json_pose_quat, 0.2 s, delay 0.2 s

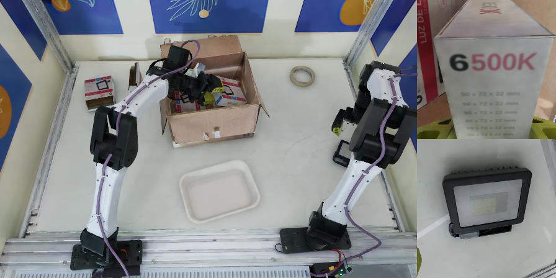R 289 -488 95, -26 -9 -96, -54 -81 22, 93. L 459 -57 154, 7 -85 -53, 14 -52 85, 37. Camera -175 18 942, 51 -3 -86, -7 -100 -1
{"right": {"position": [0.289, -0.488, 0.095], "rotation": [0.082, 0.945, -0.296, -0.114], "gripper": 0.093}, "left": {"position": [0.459, -0.057, 0.154], "rotation": [0.486, 0.870, 0.076, -0.004], "gripper": 0.037}}

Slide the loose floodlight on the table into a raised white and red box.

{"right": {"position": [0.284, -0.485, 0.090], "rotation": [0.068, 0.943, -0.300, -0.130]}, "left": {"position": [0.464, -0.057, 0.145], "rotation": [0.483, 0.872, 0.078, 0.007], "gripper": 0.026}}
